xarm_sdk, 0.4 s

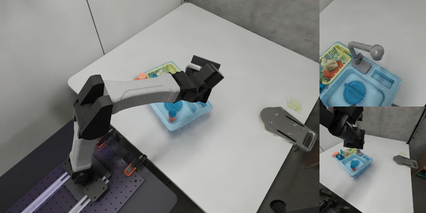R 498 -124 292, 73 29 -61, 32 -95 -8, 58. Camera 65 -321 897, 40 36 -84, 66 -75 0
arm.set_servo_cartesian([497.7, -123.8, 292.1, -172.7, -51.8, 12.7])
arm.set_gripper_position(662)

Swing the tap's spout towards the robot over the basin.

arm.set_servo_cartesian([544.9, -119.2, 293.1, -174.0, -57.3, 25.6])
arm.set_gripper_position(670)
